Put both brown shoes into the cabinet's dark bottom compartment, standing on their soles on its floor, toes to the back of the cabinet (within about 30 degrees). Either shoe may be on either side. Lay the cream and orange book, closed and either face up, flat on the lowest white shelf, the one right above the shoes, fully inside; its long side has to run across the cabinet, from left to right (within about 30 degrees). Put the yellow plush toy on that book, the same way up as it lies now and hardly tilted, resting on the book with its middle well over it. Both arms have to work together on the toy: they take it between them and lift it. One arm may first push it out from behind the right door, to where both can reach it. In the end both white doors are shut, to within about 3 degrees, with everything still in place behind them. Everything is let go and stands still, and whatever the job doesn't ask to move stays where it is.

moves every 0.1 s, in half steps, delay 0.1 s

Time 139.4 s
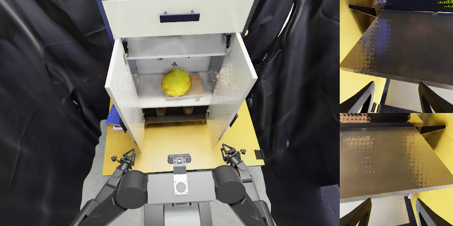C561 R582793360450517585508598484057e616766245 L433796353542519589506402518057e385754247

R507526592498486494500e505548594 L497512590502512506500
R484524573498490496500e482552571 L521516565498508504500e530562540
R456514542500500500500 L552514531496502500500e550572509
R439512517498504500500 L569502522502490492500
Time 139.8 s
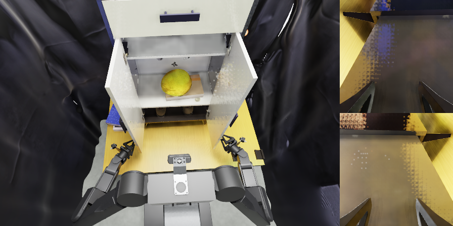C561 R579797374445520581512598484057e616773258 L437800366548523585512403520057e386762257

R418502502500506502500 L592492511504492496500
R402490503504508502500e438548499 L605486515504492496500
R385486508504508504500e425558508 L623484520505490490500e589588515
R381484518504510504500 L625482528504490492500e601592523
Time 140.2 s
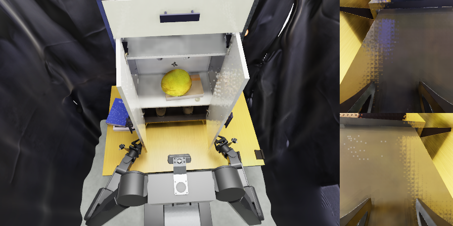C561 R563800375453522585511597481057e606782260 L451800369538524589513403521056e398775259

R384484532504510502500 L618482540505488490500
R390482540504510504500 L614482550504490492500
R397482553504512504500 L605484561504488494500
R403482561506512504500 L601486569504488494500
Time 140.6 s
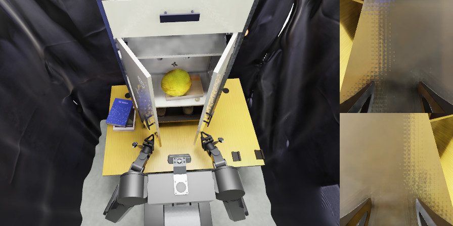C561 R544800381463523590510597479057e590792267 L470800378527524593509403522056e416789268

R410486573506512504500 L590490579502488494500
R420492582502512504500 L580492586502488494500
R431494591502512502500 L567492596502488496500
R441496595502512500500 L559496599500488498500
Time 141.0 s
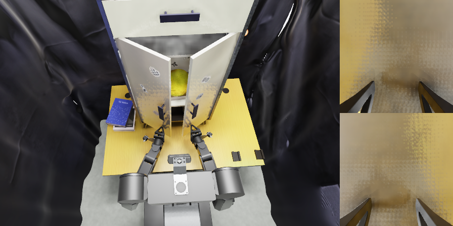C561 R528797395472520594506598480056e574798281 L483799393518522596505402521056e433796282

R453500588500512500500 L545498590500488498500
R464502580500510500500 L536500582500490498500e565502569
R477506563500508500500 L525504561500492500500
R485510551498506500500 L518508549498494498500
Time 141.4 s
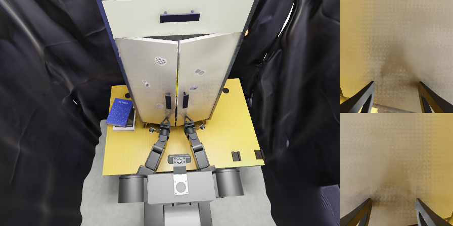C561 R521796410479519596503598481056e564799294 L490798408512520597503402520056e443797295

R494510538 L506508538
R498508532498504498500e506494536 L500506532498494500500
R503506524e514494531 L505502524
R497506518 L511500517e503494522
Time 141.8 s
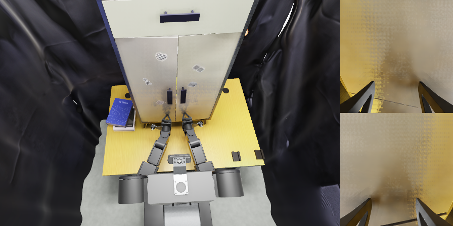C561 R518796415481519596502598481056e562799300 L490799413509521597503402521056e446797300

R511510513 L507498512e497494518
R514510509 L506498508
R512506509 L502504504
R512506509 L502504504
